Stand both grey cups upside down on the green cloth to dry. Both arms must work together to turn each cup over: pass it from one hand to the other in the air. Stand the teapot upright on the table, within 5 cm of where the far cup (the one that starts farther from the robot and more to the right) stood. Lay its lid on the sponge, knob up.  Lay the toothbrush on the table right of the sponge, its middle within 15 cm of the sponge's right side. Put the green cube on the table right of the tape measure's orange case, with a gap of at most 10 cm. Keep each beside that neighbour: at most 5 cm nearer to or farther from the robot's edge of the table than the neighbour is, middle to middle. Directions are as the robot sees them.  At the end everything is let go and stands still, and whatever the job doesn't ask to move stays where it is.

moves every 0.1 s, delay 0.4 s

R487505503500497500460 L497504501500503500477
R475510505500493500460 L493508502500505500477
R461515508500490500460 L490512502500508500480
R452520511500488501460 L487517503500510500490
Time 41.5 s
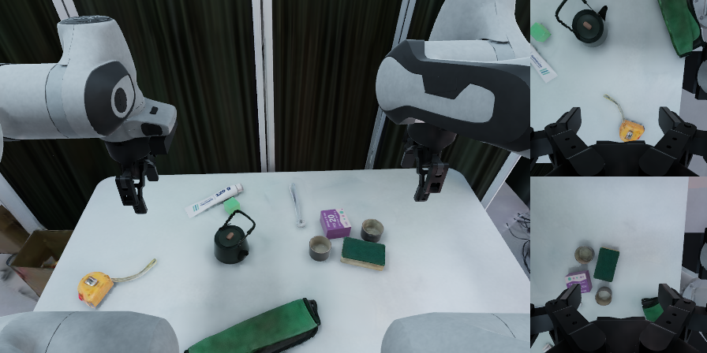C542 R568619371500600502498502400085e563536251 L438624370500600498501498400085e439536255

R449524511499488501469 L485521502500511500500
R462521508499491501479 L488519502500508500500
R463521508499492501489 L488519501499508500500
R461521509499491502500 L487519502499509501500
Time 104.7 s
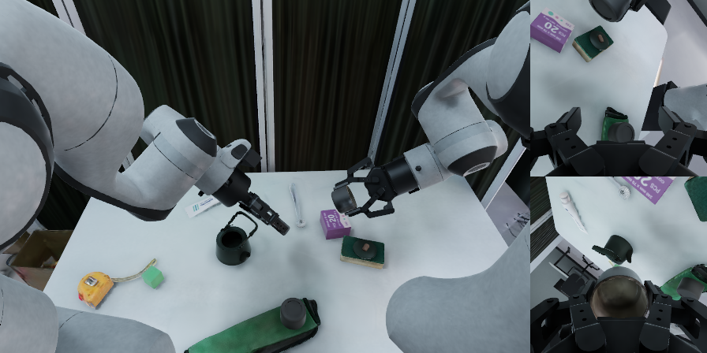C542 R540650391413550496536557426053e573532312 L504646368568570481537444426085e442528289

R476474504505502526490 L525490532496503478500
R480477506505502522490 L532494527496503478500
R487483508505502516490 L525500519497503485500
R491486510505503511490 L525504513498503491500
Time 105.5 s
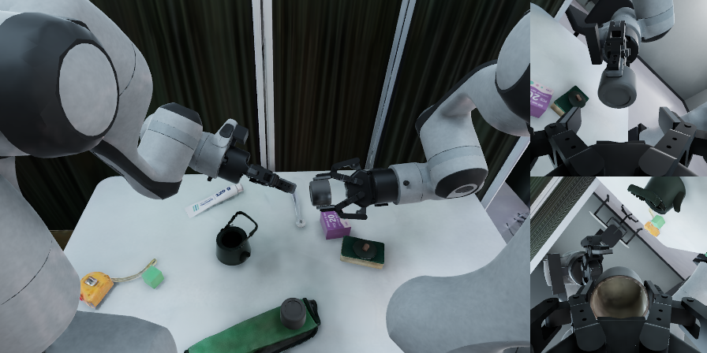C542 R524637385400506494509567426053e580536319 L513634385592533476506430429085e443532314

R498492509504502505490 L516505505
R499495507503501503490 L514507506
R500497505 L513508507
R501499504 L513508507
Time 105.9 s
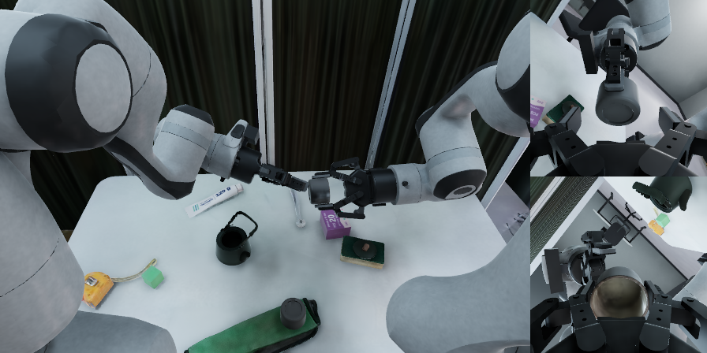C542 R523636386400504496506568427053e580536320 L520634385593528475503429429085e444533317

L513508507
L512508506
L509508506
L506508506
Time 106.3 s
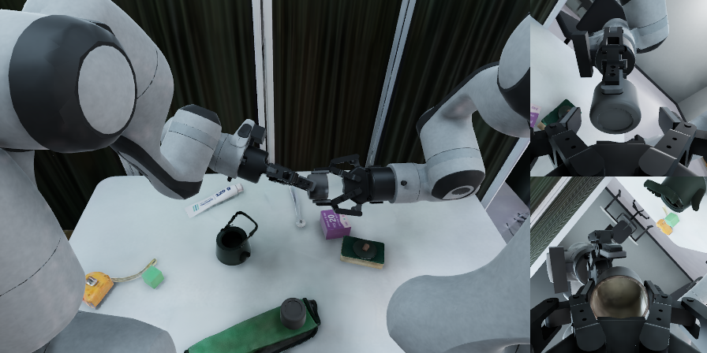C542 R523635388400500497502571429053e581537320 L523633385593528475502429429085e445533318

L504507507
L504507507
L503506506
L502505504
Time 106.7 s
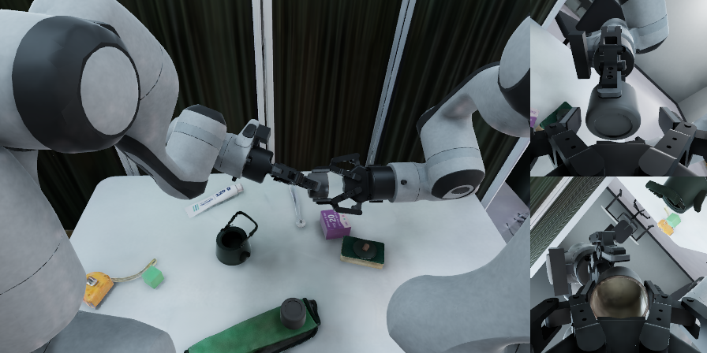C542 R523635388400500497502571429053e581537321 L525634385593528475501430429085e446533318

L501503502
hold
L498499500
L498498499
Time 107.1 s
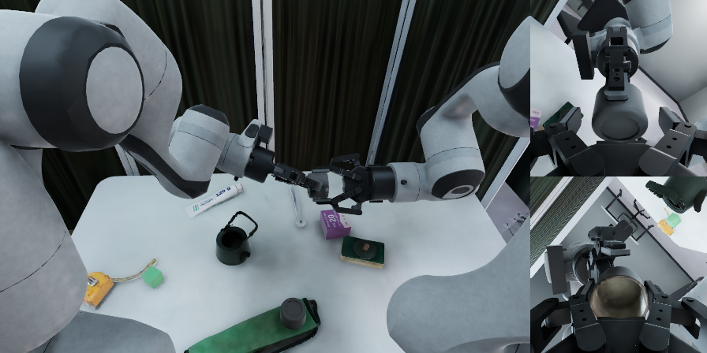C542 R523635388400500497502571429053e581537321 L526635387592529475502430429085e446534320

L498498499
L499499498
L499499497
L499499497
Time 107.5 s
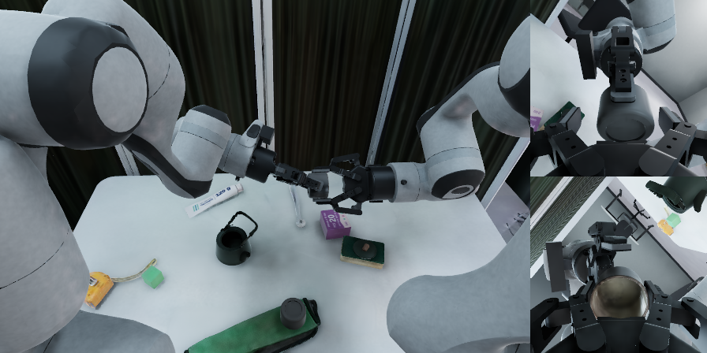C542 R523635388400500497502571429053e581537321 L527636387592529475503429430085e447534321

L499499497
L498499498
L498499498500501500460
L498499498500501500460
L499498498500501500460
L499498498500500500460
L499499499500500500460
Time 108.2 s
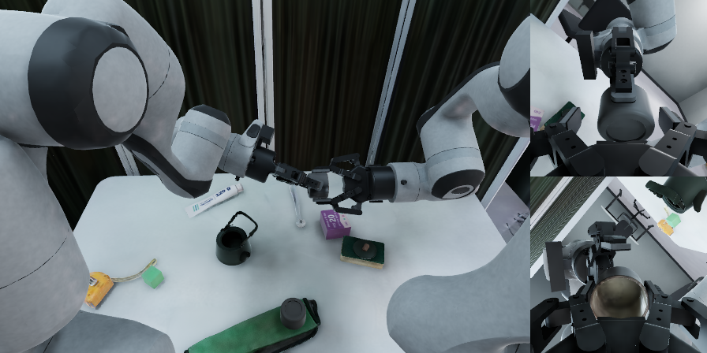C542 R523635388400500497502571429053e581537321 L527636388592529475503429430083e447534321

R498498498 L500501501500499500460
R498498498 L500501501500499500460
R498498498 L500501501500499500460
R498498498
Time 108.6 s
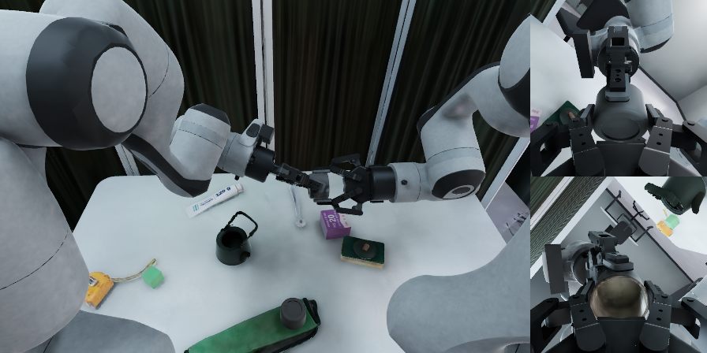C542 R523635389400501497502571429053e581537321 L526635387592529473502429429054e446534321

R498498498
R498498498
R498498498
R498498498
R499498498
R499498498
R499499498
R499499498 L501502501
L501502501
L501502501
L501502502
L501502502
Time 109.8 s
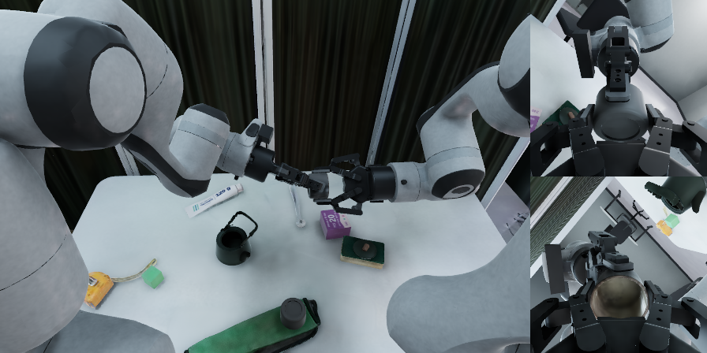C542 R523635388400501497502571429053e581537321 L526635387592529474502429430054e446534320

L501502502
L501502502
L501502503
L501502503
R500499500500500501526 L501502503
R500499500500500501526 L501502503
R500499500500500501526 L501502503
R502504503500501499519
R506508507500502498510 L502499499
R507508507500503498500 L502498499
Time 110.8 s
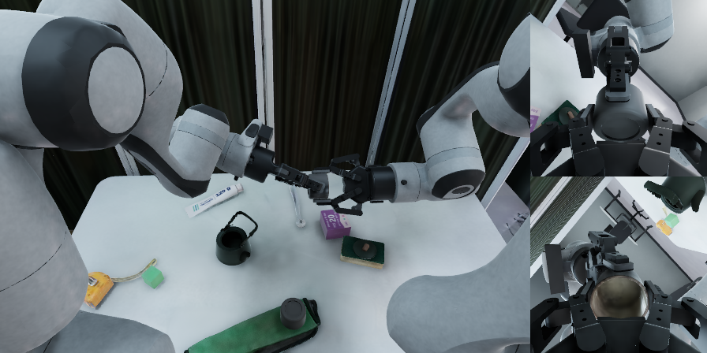C542 R523634388400500496502571429057e581537320 L526635387592529474503429430054e446534320

R507508507499503498500 L502498499
R506506506 L502498499
R504504505 L502498499
R502502504 L501498500
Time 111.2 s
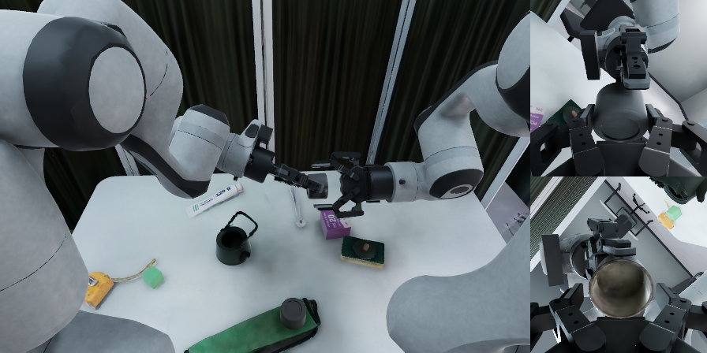C542 R521633386400498494502571429079e580536320 L526636387592530475504429429054e446534320

R500501503 L500498500
R499501502
R499501502
R499500502
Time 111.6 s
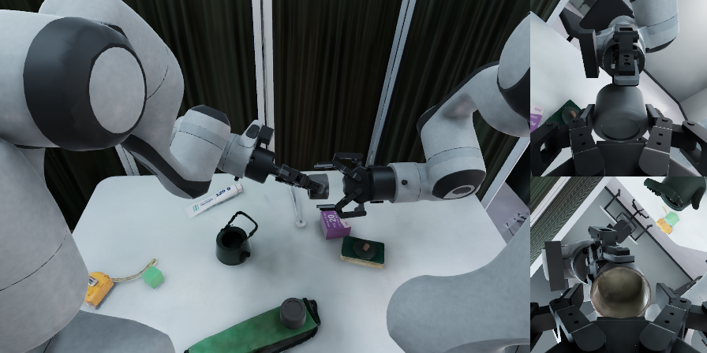C542 R523634387400500497503570429079e581536320 L526636387592530475504429430054e446534320

R499500502
R511499502501499499500 L487496505501501502490
R524499502502499497500 L475493508501501504490
R533502502505496491500 L462493506502503512490
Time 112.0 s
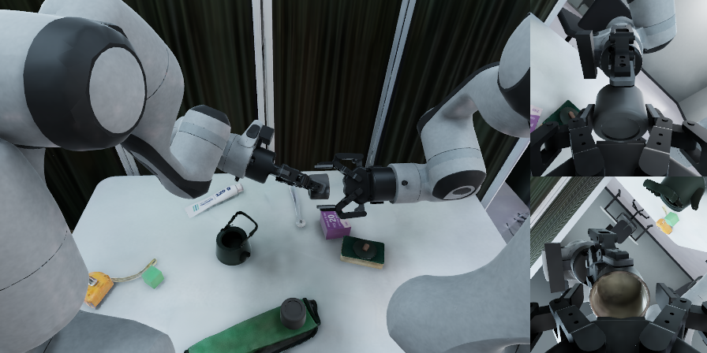C542 R523635387400500497502570429079e581537320 L527635387592529474503429430054e446534320

R538503503507493486500 L453493502503504519490
R531507509508491482500 L456499488503504524490
R521511516509490479500 L462504476504504527490
R508514521509489478500 L472513464505504529490
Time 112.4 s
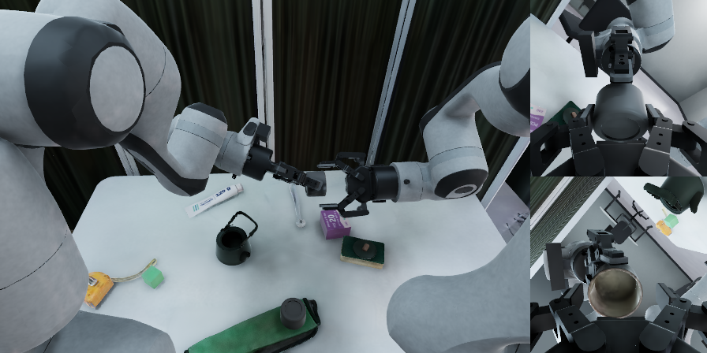C542 R525635388400501497503570429079e582537321 L525635388592529475503429429054e446534321

R499516523509488477500 L478520456506503530490
R491518523509488477500 L484524451506503530490
R488518524509488477500 L486525450507503530490
R487519523509488478500 L486525450507503530490
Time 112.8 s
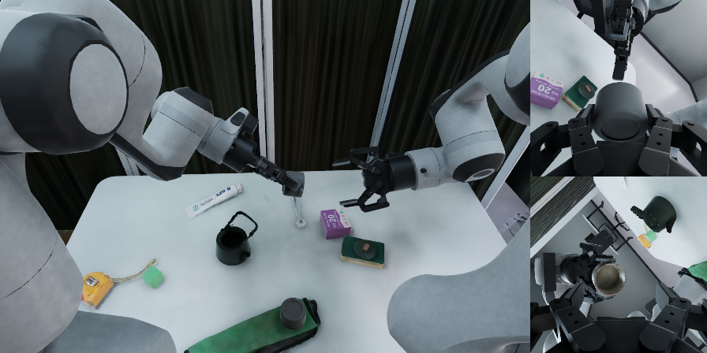C542 R536638393402518492519575436079e582537320 L512636388583548470512433427054e444532315

R488519524509489478500 L485525452508502530490
R488520524509489478500 L483524454508502530490
R488520525509489479500 L481523455509502530490
R487520525509489479500 L480522457509502529490
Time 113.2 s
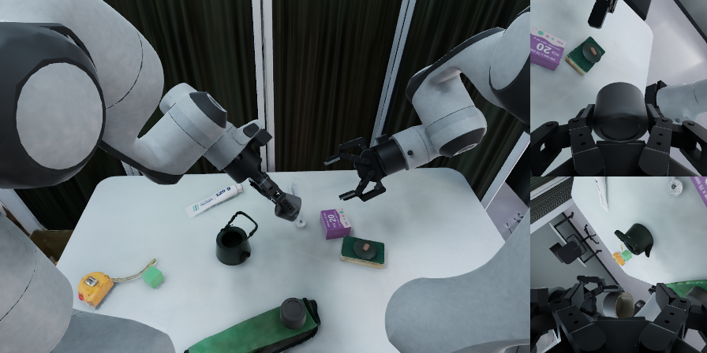C542 R535643400409538486539574445079e580537322 L509642378568566468523439424054e444529305

R487520525509490479500 L479521458510503529490
R487521525509490479500 L477520459510503529490
R487521525508490479500 L475520460511503528490
R488521524508490479500 L473518462511503528490
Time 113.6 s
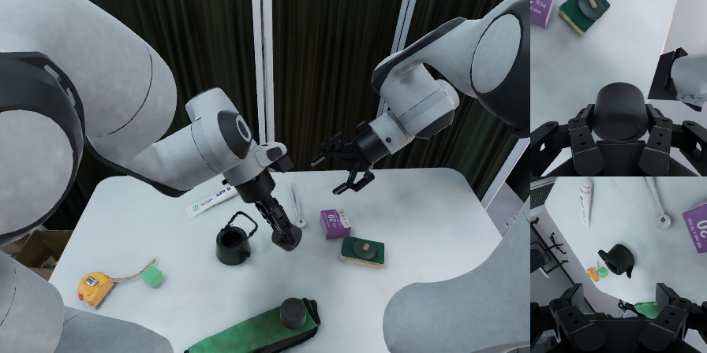C542 R530649409423561482562567460079e575537324 L507651363542584467536451421054e445528294

R488522525509490479500 L471517463511503527490
R489523525509490479500 L471519466512503527490
R490524524509490479500 L471522469512503527490
R492526524509491478500 L474529475512504527490
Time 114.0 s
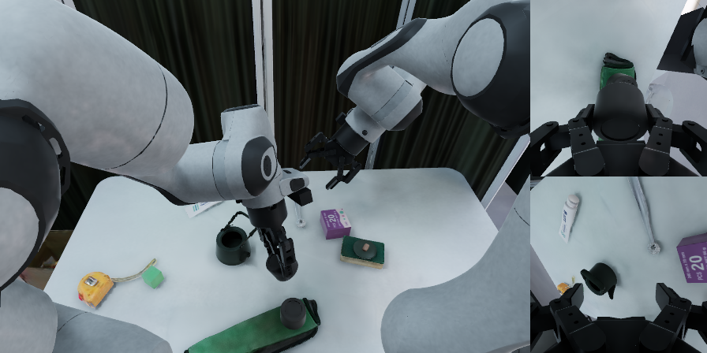C542 R526655416440578482579555473079e572539328 L503658349516593468542464417054e446528287

R493527523509491478500 L477534480511504527490
R494527521508492480500 L484541490509503521490
R496525518507492482500 L491544497506501514490
R498522515507494485500 L496543501504500509490
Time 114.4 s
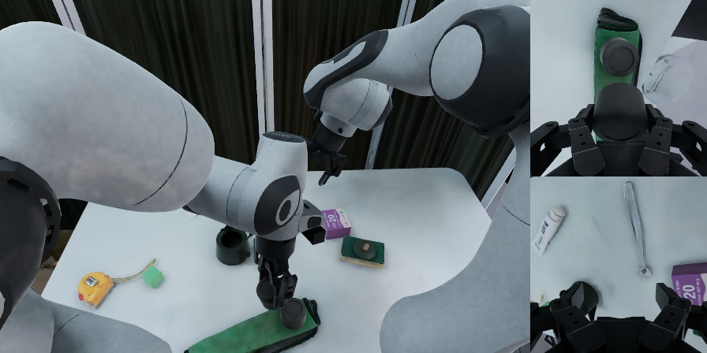C542 R521662423459590485591539486079e568542333 L497664337488595473546481413054e449529283

R502514511505496489500 L500531503502499504490
R504513509505496490500 L503526503
R505513508505496489500 L505522504
R505513507505496489500 L504520505503499500490
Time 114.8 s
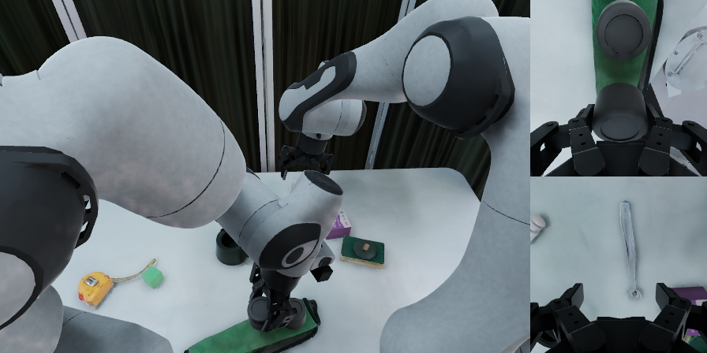C542 R518670428479597491598521497079e563545338 L492674332466592481544498410054e453529290

R503512505504496490500 L503517504503500500490
R502511504503497492500 L503513504
R503509504503498493500 L502511504
R504509504503498494500 L501509505503499499490
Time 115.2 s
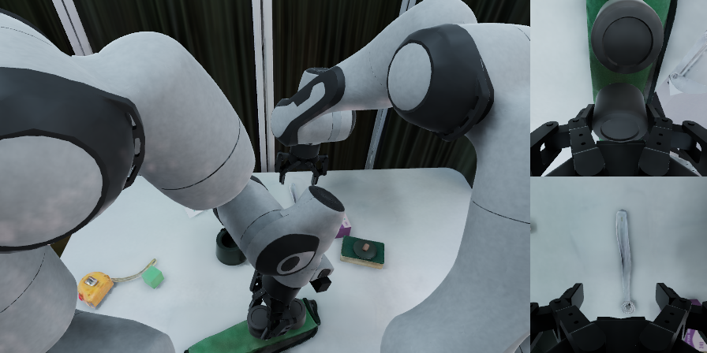C542 R518674430488599495599512502079e560547340 L492682332463591480544498410054e455531303

R505509504503498495500 L501508506503499499490
R505509503503498495500 L500508506503499499490
R505506503502499496500 L500506506504500499490
R505503502502499497500 L500505505504500499490
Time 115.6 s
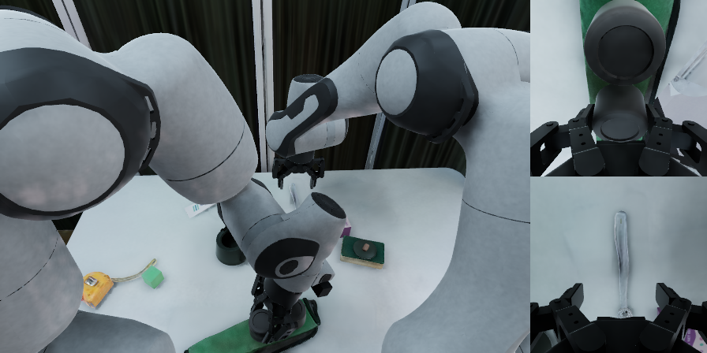C542 R517678431495600497600505505079e557549342 L492685332463590480544498410054e456532309

R504500502502500497500 L500504505504500499490
R505498503502500497500 L500503505504500499490
R504498502 L500503505503500499490
R504498502 L500503505503500500490
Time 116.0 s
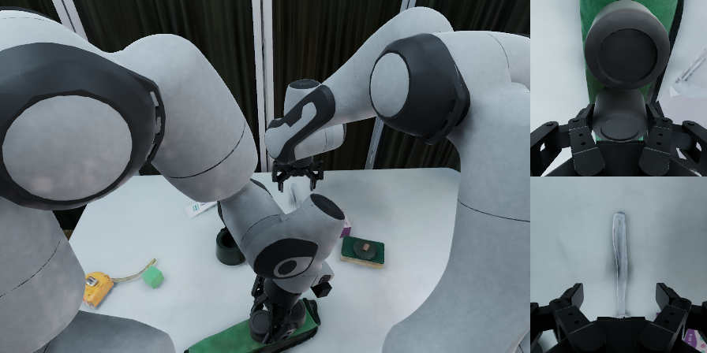C542 R517681431498600498600502506079e556550343 L492686332463591479544498410054e456532311

R503498501 L500503504
R503498501 L500503502
R502497500 L500502501
R501497499
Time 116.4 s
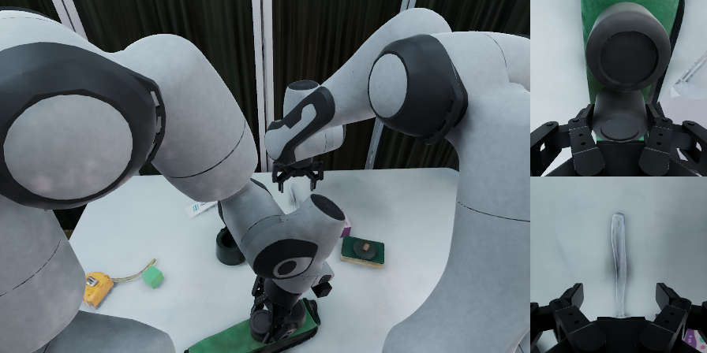C542 R518681431499600499600501506079e556550343 L492686333463591480544498410054e456533311

R501498499
R501498499
R501498498
R501498498
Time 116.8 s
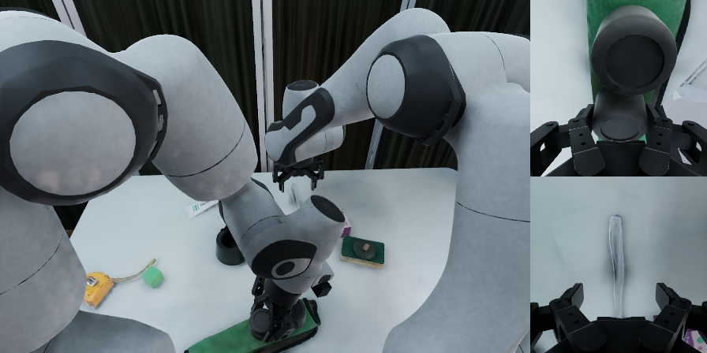C542 R518681432500600500600500506079e556550343 L492687333463591482544500410054e456533312

R500499498
R500500498
R501500497
R501501497
R501501497499500500462 L500500499500500500526
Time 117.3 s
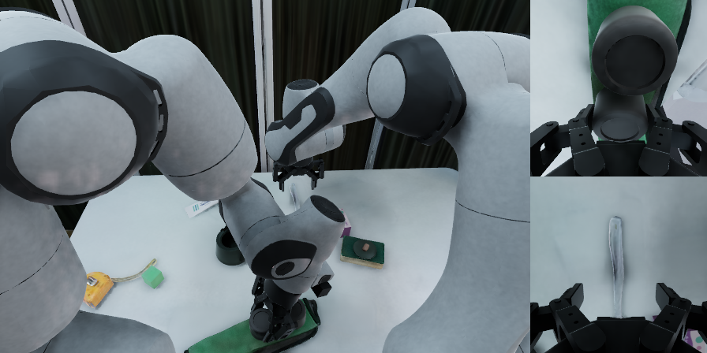C542 R518681432500600500600500506079e556550343 L492687333463591482544500410054e457533312

R501500498499500500462 L500500499500500500526
R501500498499500500466 L500500499500500500526
R501499499499500500475 L500500499500500500520
R501499499499500500485 L500500499500500500511
R500499499500500500494
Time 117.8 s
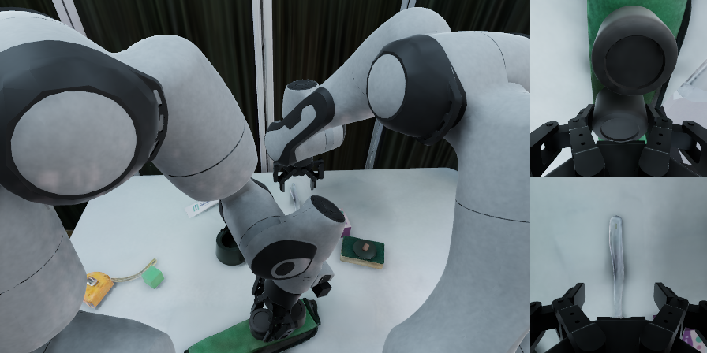C542 R518681432500600500600500507071e556550343 L492687333463591482544500410057e457533312

hold
hold
hold
hold
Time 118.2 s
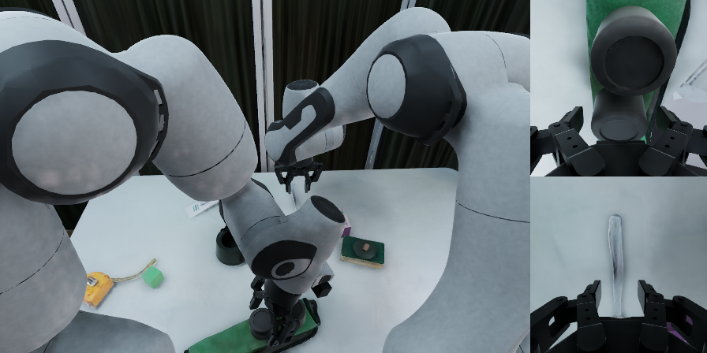C542 R518681432500600500600500506041e556550343 L492687333463591482544500410080e457533312

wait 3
R499510501500499501500
R499518502
R498524503500498501500
R498523505
R498523507
R498522508
R498520508
R498519509
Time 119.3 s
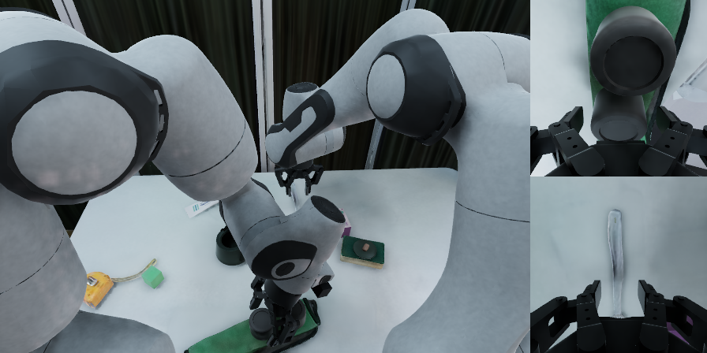C542 R519683430500600499600500507042e556550343 L493687333463591482544500410080e457533312

R497518509
R497517509
R497517510
R497515510
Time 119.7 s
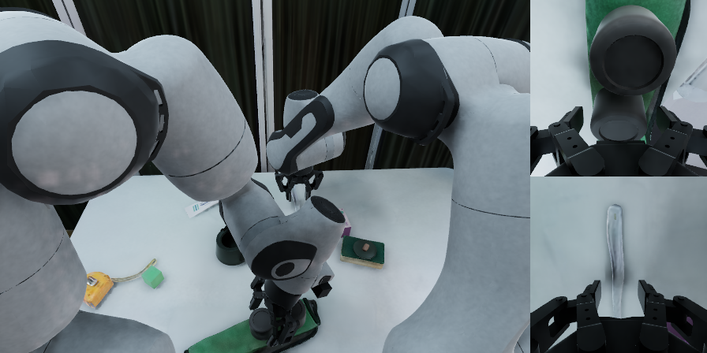C542 R519687430500600498600500507042e555552345 L492687333463591482544500410080e457533312

R497512510
R497510510
R496508511
R496508511
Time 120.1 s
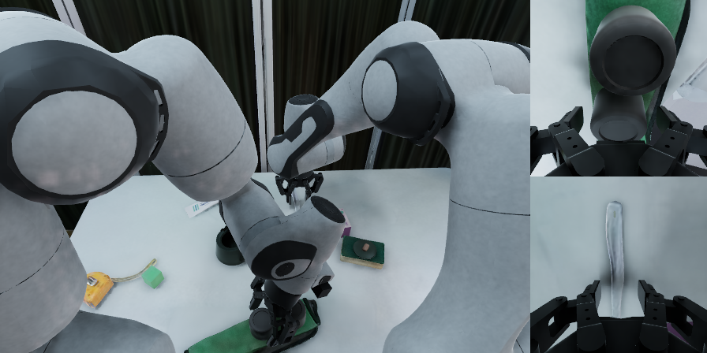C542 R519690429500600498600500507042e555553347 L492687333463591482544500410080e457533312

R497508511
R497507509
R498506507
R499504504
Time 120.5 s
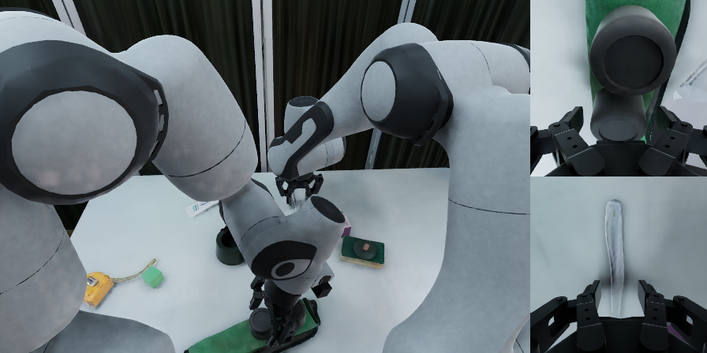C542 R519691430500600498600500508042e555554347 L492687333463591482544500410080e457533312

R499501502
hold
R500498500
R501498499
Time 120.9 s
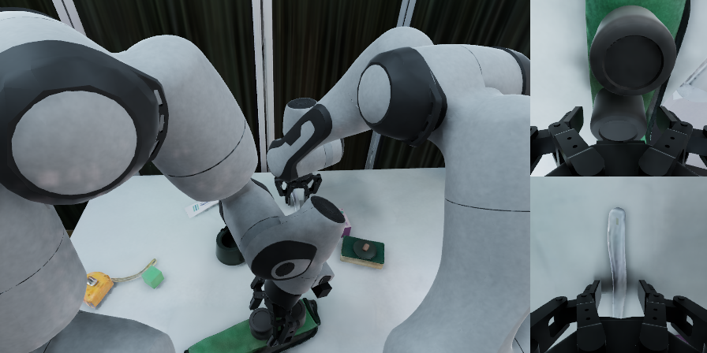C542 R518693432500600500600500508042e555556349 L492687333463591482544500410080e457533312

R501498498
R501498498
R501498498
R501498498
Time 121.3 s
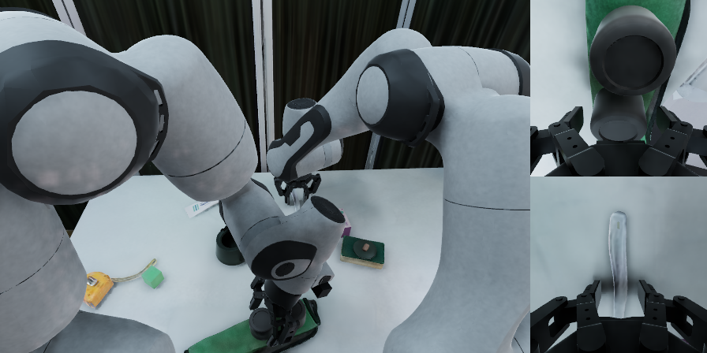C542 R518693432499600500600501508042e555557349 L492687333463591482544500410080e457533312

R501498498
R501498498
R501498498500500499460
R501498498500500499460
R501498498500500500461
R501499498500499500471
R501499498499499500481
R501499497499499500485
R501500497499499500485
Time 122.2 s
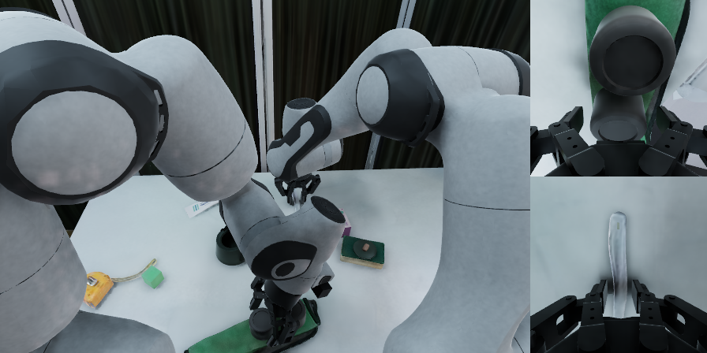C542 R518693433500600500600500508024e555557349 L492687333463591482544500410080e457533312

R501500498499499500485
hold
hold
hold
hold
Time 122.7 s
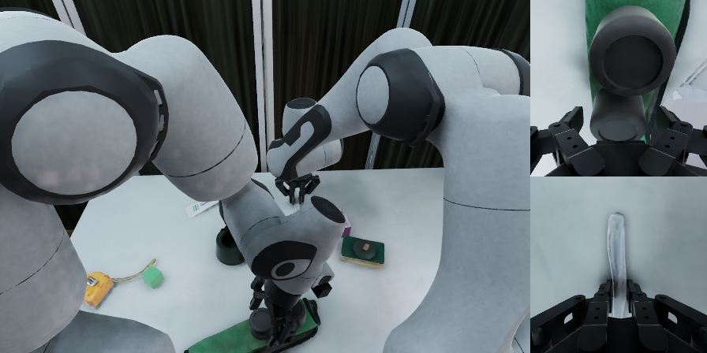C542 R518693432500600500600500508015e555556349 L492687333463591482544500410080e457533312

hold
hold
hold
hold
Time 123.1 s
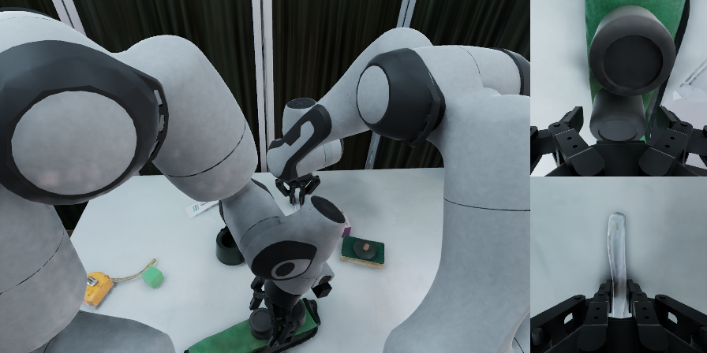C542 R518693432500600500600500509015e555556349 L493687333463591482544500410080e457533312

R499485500
R499470500
R504458497
R508451493500501501490
R513450488
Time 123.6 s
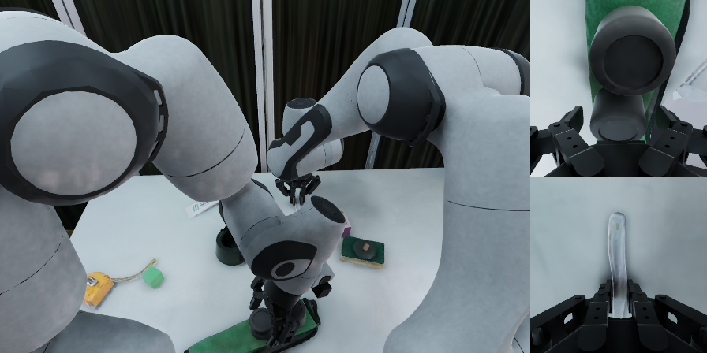C542 R518693432500600499600500509015e555556348 L492687333463591482544500410080e457533312

R511465486
R518476480500502501490
R525485475
R532488471
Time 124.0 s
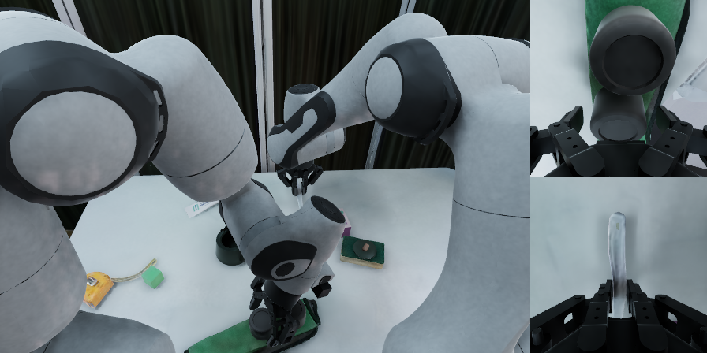C542 R520682433501600500600499510015e556551344 L492687333463591482544500410080e457533312

R527491476
R528491476
R529492476501502502490
R532494474502502503490
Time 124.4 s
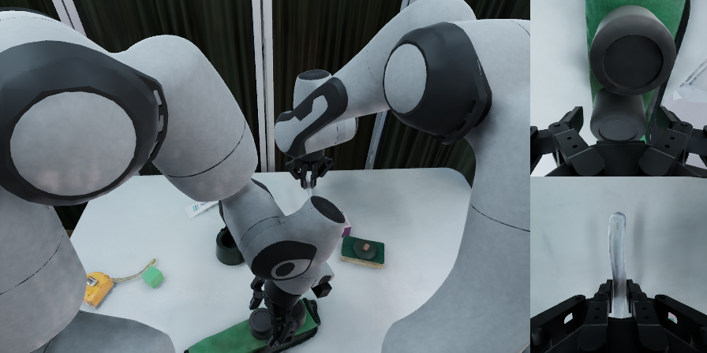C542 R525674430502600500600498509015e558545337 L492687333463591482544500410080e457533312

R525495479502502503490
R527496478502501502490 L500491500
R529497477502501502490 L500483500500502499500
R532498476503501502490 L499476501500503499500
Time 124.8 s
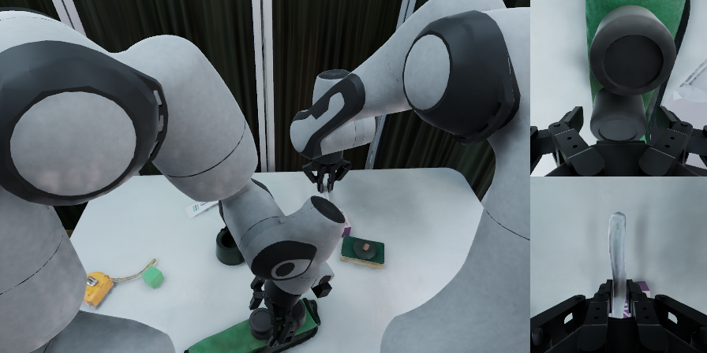C542 R538671422502600498600498508015e562540330 L492687333463591482544500410080e457533311

R527498480503501502490 L495476503501504500500
R529498480503502501490 L494472507501509499500
R531498479503502501490 L495469509500512498500
R534498477503501502490 L496465511499515497500
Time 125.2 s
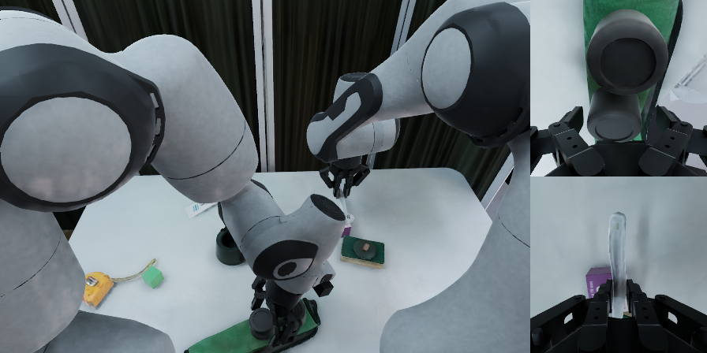C542 R548671416501600497600499507015e564537325 L494686332465592481546499411080e456532309

R528498481503501502490 L496470509500513498500
R530498481503501501490 L498473514500514498500
R531499481503502501490 L500477519499515497500
R534499479503502501490 L502478524498516496500
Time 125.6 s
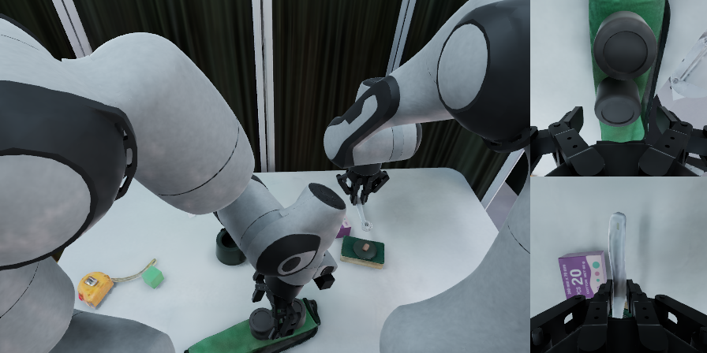C542 R558670409501600497600499506015e565534319 L494679334467593483540498408080e455530298

R528499483503501501490 L502483520497513497500
R529501482503501501490 L505486524496513497500
R530502481503501501490 L507489527496514497500
R534504479503501501490 L508490532496515496500
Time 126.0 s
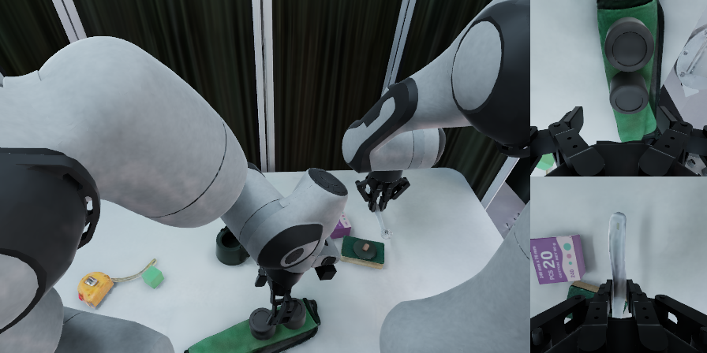C542 R569670403501600497600499506015e566532315 L494672339468594490527499404080e453529288

R528503484503501501490 L506493529497513497500
R528508484504502501490 L503495533497514497500
R529512484504502501490 L500497536497515497500
R532516482503502501490 L499498540497517496500
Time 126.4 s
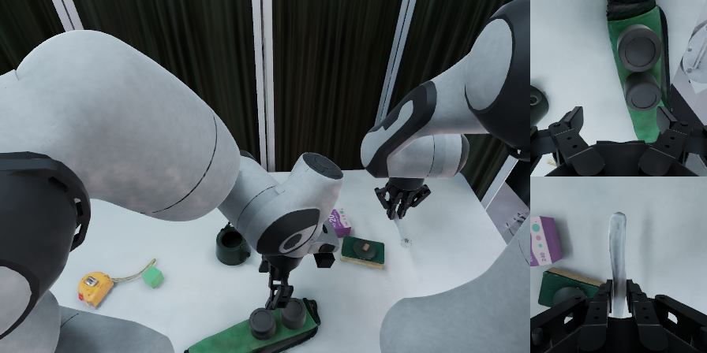C542 R579671397501600497600499505015e568531311 L496668345472596493516497401080e452529286

R526514486503501501490 L499500534497514497500
R519524492 L493500535497515496500
R512535497 L487499537497517495500
R507539500 L484498536497517496500
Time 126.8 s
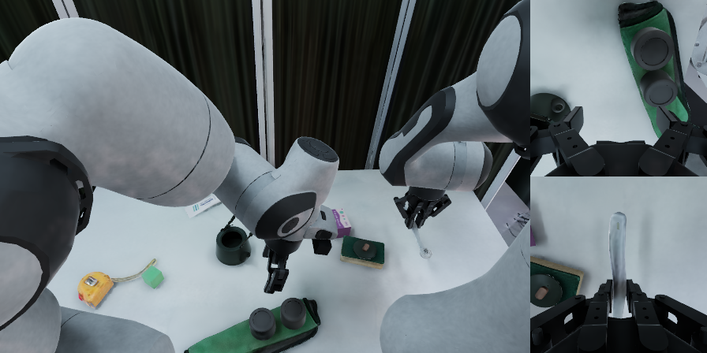C542 R588673391500600497600500504015e569531309 L496665352474596495505496400080e451529287

R504542503 L476496537497519495500
R503540505 L470494536498521495500
R503532507 L472495530498518496500
R503525508 L467494527499518495500
